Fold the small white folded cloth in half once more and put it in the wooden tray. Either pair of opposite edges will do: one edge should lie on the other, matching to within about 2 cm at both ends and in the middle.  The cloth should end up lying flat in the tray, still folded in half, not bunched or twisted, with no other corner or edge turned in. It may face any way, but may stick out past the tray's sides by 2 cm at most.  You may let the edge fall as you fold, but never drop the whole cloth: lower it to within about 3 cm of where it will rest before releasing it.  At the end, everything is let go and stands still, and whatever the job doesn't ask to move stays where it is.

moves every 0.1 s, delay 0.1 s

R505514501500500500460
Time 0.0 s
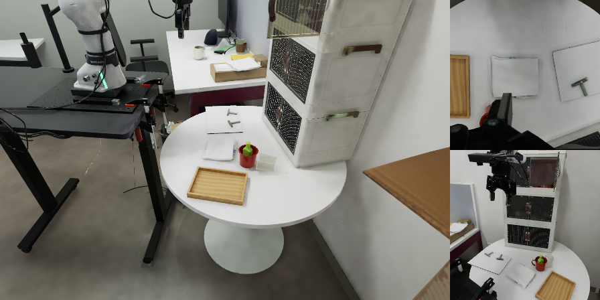C538 R460574524495600507511493599087e354465536

R510528502499500500460
R515541503499500499460
R514537503499500499465
R516539504500500500474
R518540505500500499484
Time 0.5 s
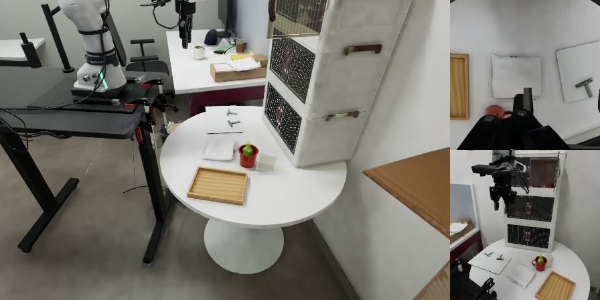C538 R463583524495600506511494599052e361464536

R521543506500500499493
R517535506
R517537507
R519538507500501499500
R522542507
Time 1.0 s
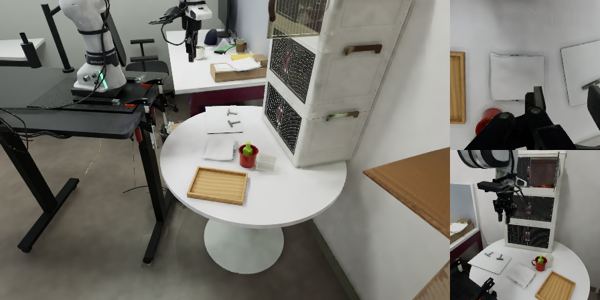C538 R467597525495600505510495599040e375464535

R519534506
R520537506500500499500
R523538505
R525543506
R521535505
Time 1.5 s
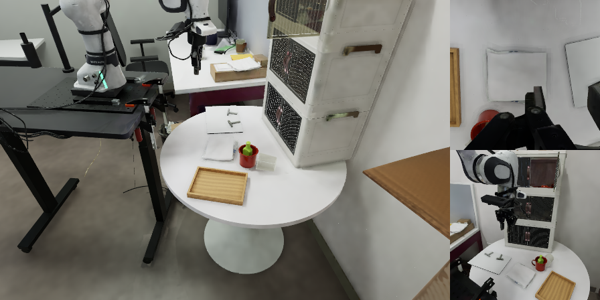C538 R472611526496600504511497599040e389467535

R522538505500500498500
R523540505
R525544505
R521536505
R522538504
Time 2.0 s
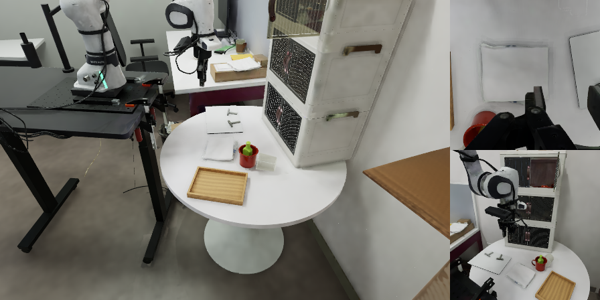C538 R477625528497600503511497599040e405473535

R523540504
R525544504500499498500
R521536504
R521539504
R522540504
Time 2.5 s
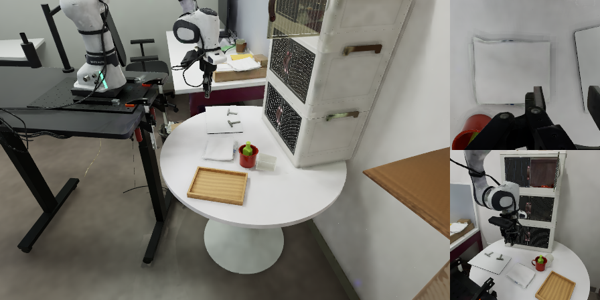C538 R482639529497600502511498599040e419481535

R523541504500500498500
R524545504
R525548504
R523543503
R524544504500501498500
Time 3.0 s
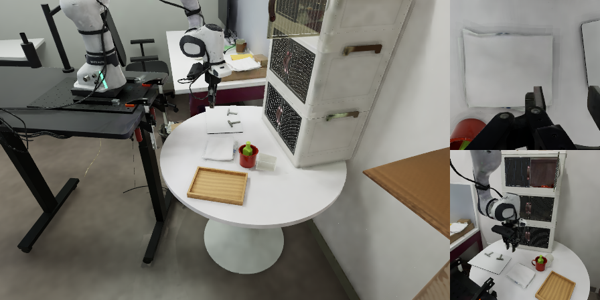C538 R487654530497600502510499599040e430492535

R525545504
R521534503
R521535504499501497500
R521535504
R517526504
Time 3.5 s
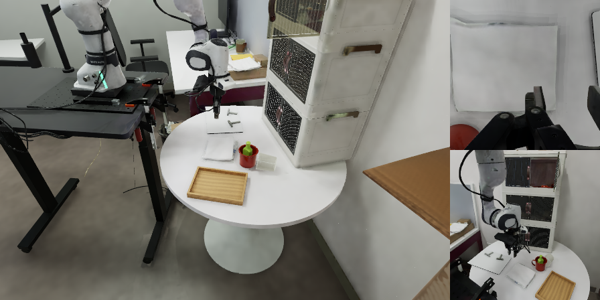C538 R492667530498600501509499600040e439505535

R517527504
R516525503
R516521503
R515520503
R514518503
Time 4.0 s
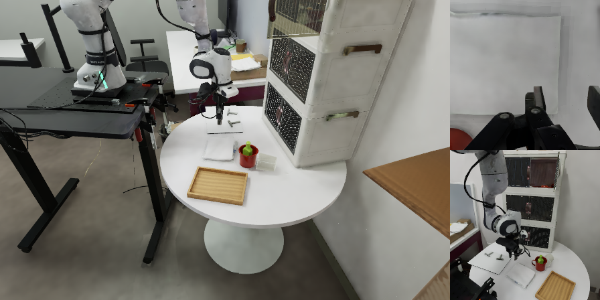C538 R495676531498600501509500600040e443513535

R513516503
R511512503
R510511503
R510510504
R510510504
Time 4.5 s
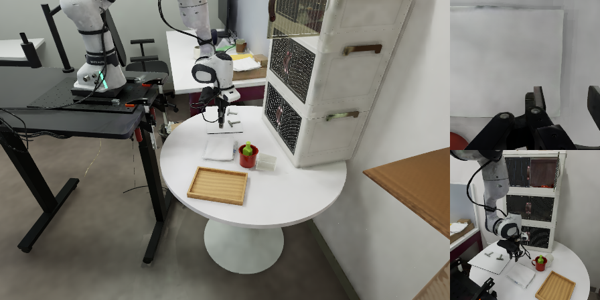C538 R497681531498600500509500600040e445518536

R509508503
R509507503
R508507503
R508505503
R507503503
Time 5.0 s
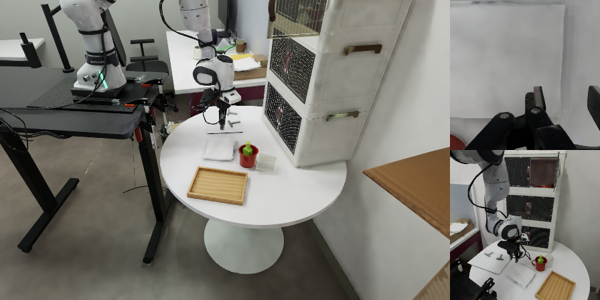C538 R498683531498600500509500600040e446521536

R506502503
R506501503
R505501503
R505501503
R504501502
R503501501
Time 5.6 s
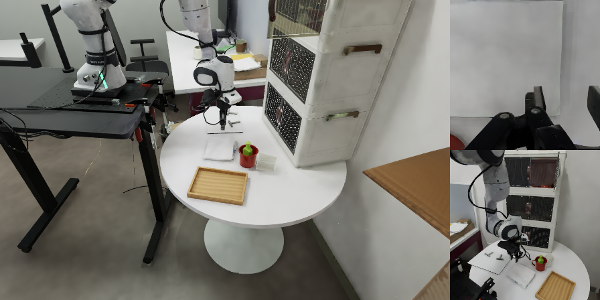C538 R499684532499600501510500600040e446521536

hold
hold
hold
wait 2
R501514500
R501527501
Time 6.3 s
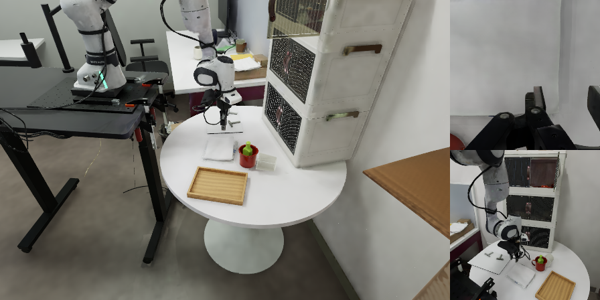C538 R500684532500600501511499599040e447523536

R502535501
R502538501
R503535501
R504529501
R505522501
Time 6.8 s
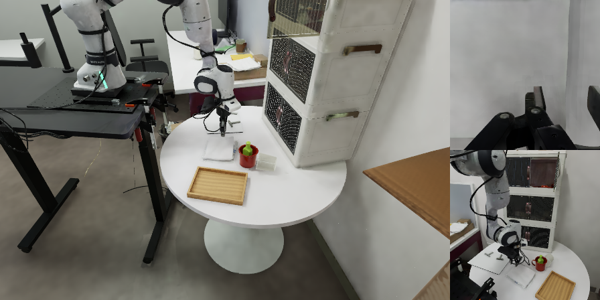C538 R499695532499600500511500599040e449531536

R505517501
R505513501
R504511501
R503511500
R502509500
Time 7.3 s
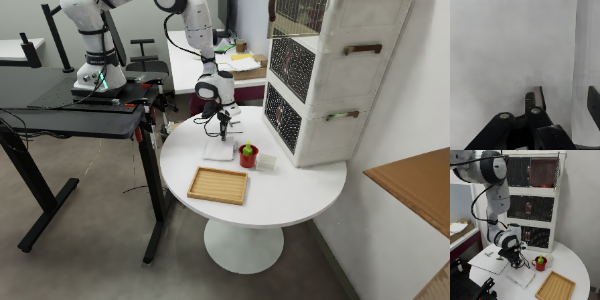C538 R500701532499600500511500599040e450538537

R502509500
R501509500
R500509500
R500508500
R499508500500500500460
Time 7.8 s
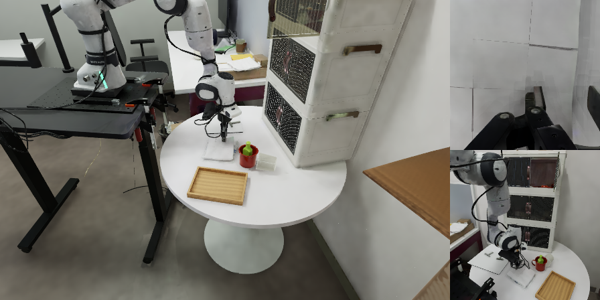C538 R501702532500600500511500599040e450539537

R499507500500500500460
R499507500500500500462
R498507500500500500472
R498506500500500500481
R497506497499500500490
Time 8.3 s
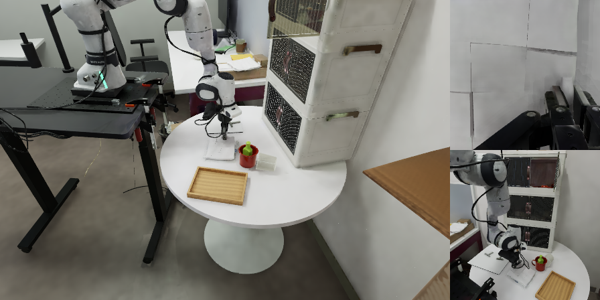C538 R502703533500600501511499599010e450540537

R497506496499500500491
R497506496499500500491
R497506496499500501491
R497506496
R497506496
R497506496
R497506496
R496506496
R496506497
R496506497
R496506497
R496506497
R496506497
R496506497
R496506497
R496506497
R496506497
R496506497
R496506497
R496506497
R496493494
R495480490
R494466485
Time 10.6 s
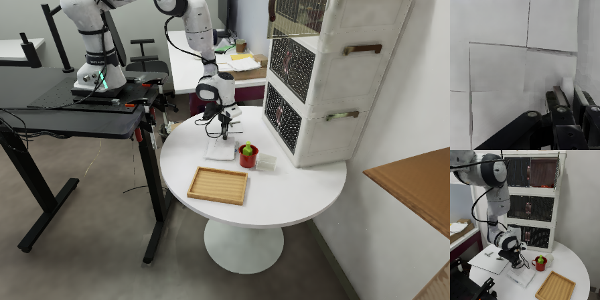C538 R502703533501600500511499599009e450539536

R493453480
R491442473
R489435468
R484433464501497502491
R479433462501497503491
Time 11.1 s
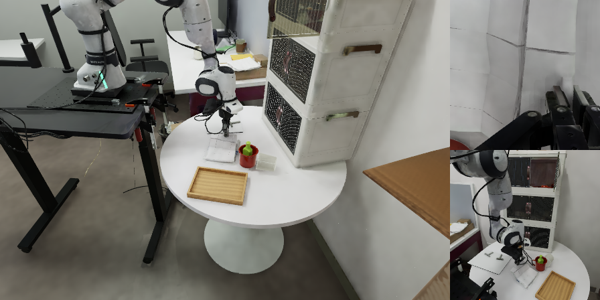C538 R504692526503600499513501599009e448530533

R475435461501496503491
R473438462501496504491
R472443465501495504491
R473447467501495504491
R475453470500494504491
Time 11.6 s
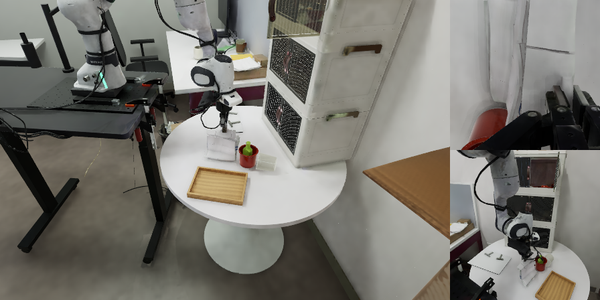C538 R501675511503600500513500599009e443515525

R477458471500494503491
R479465477500494503491
R480472482501495503491
R482477487501495503491
R484480490501496503491
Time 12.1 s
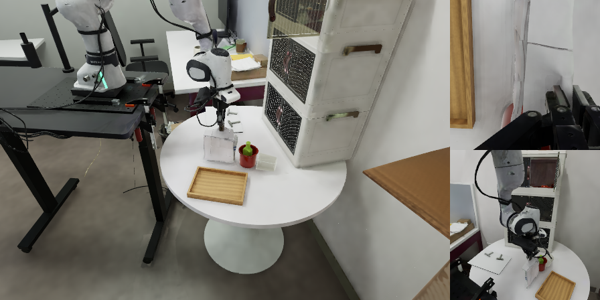C538 R498667501503600500511500599009e438508520

R485480492501496503491
R486480493500496503491
R486480493500496503491
R487481494500496503491
R486481494501496503491
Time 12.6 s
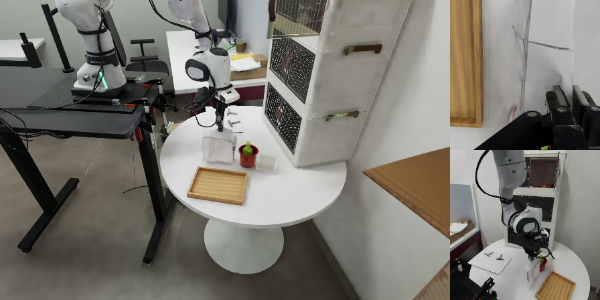C538 R497665498502600500511500599009e437506518

R486482495501496503491
R487483496500496503491
R487484498500496503491
R488484500500496503491
R488484500500496503491
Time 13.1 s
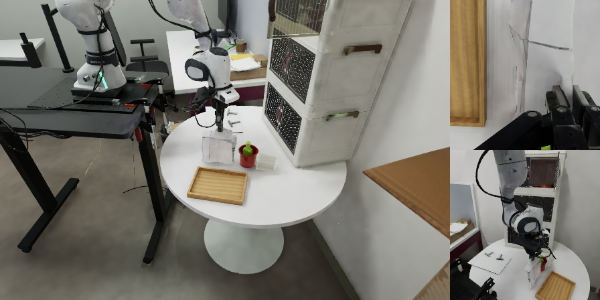C538 R496665497502600500510500599009e437506518

R488484499500496503491
R490485499500497502491
R493488498
R496492498
R498497499
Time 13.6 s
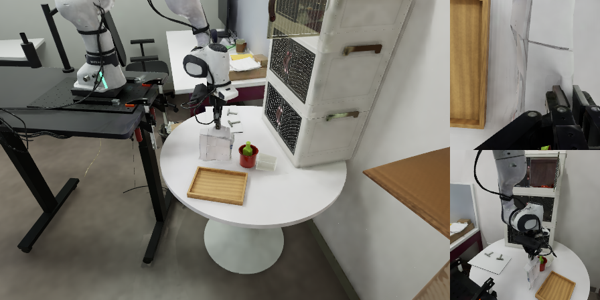C538 R494661497500600500507500600009e435502518

hold
R502503500
R502504500
R503503500
R503503500
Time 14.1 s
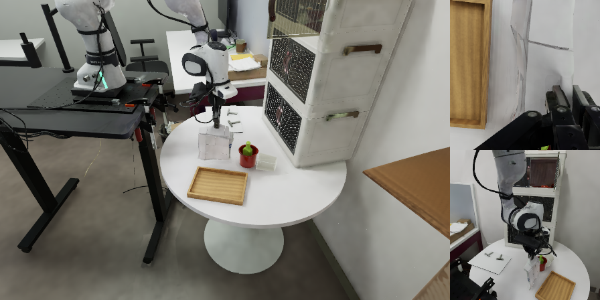C538 R493660497499600500507500600009e434501518

R503503500
R503503500
R503503500
R503503500
R504514489
R505524478
R504523478
R505523469
R507521463
R508515469
